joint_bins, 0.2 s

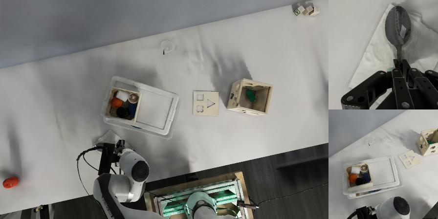R joints 29 9 16 -140 71 170 87, 407 372 24, 17 46 -87, 94 -35 0, 10. Camera 519 84 963, 4 0 -100, -21 -98 -1

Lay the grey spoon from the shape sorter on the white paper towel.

128 128 128 128 129 128 127 94
